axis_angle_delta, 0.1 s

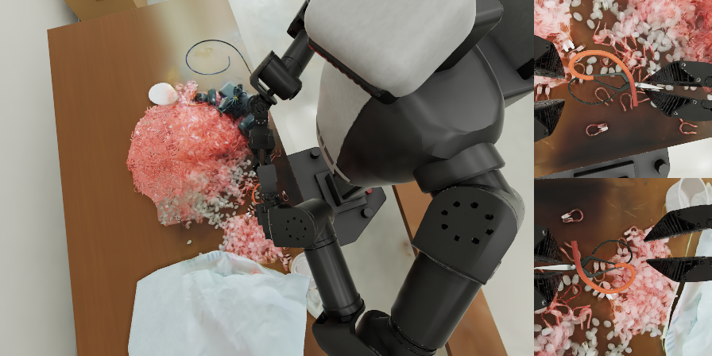R 236 -69 109, 21 61 -76, 95 -32 0, 8. L 251 50 138, -5 -31 -95, -99 17 0, 21. Camera 299 184 943, -9 -27 -96, -95 31 0

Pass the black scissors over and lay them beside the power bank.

right position: -0.6 -5.8 0.7; rotation: -0.04 0.01 -1.00 12.0; gripper: 0.0
left position: -0.3 -1.3 0.0; rotation: -0.12 0.61 -0.78 0.2; gripper: 2.2
